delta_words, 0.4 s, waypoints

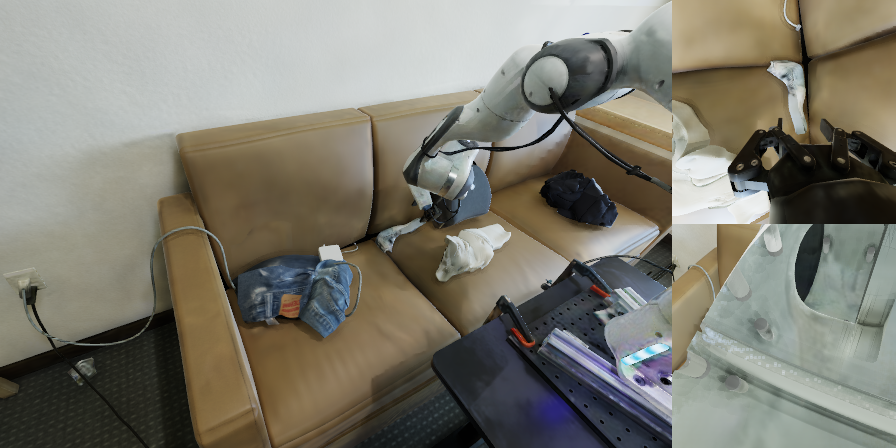R 341 710 873, -13 96 26, -29 -29 91, 69. Camera 835, 4 67 74, 100 -6 0

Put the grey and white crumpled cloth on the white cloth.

R left 16 down 120 away 29 tipaway 1 ccw 7 tipright 1 close 1
